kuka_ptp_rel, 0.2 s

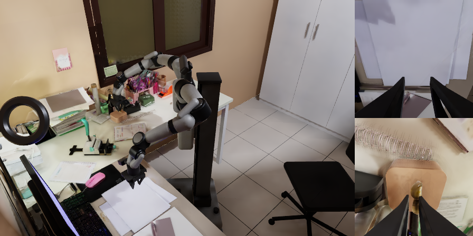R joints -69 55 -77 -74 -21 -36 -58, 489 -312 85, -1 0 -100, 66 75 -1, 13. L joints -74 101 -86 -115 21 36 -53, 294 447 140, 0 0 -100, -77 -64 0, 35. Torso joints 548. Base. Camera 126 1309 1111, -3 -82 -56, -100 4 0

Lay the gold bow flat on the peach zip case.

R: PTP_REL {A1 2.06, A2 -1.40, A3 1.33, A4 2.97, A5 -2.23, A6 -0.73, A7 1.63}
R: GRIP(9.5)
L: GRIP(35.9)
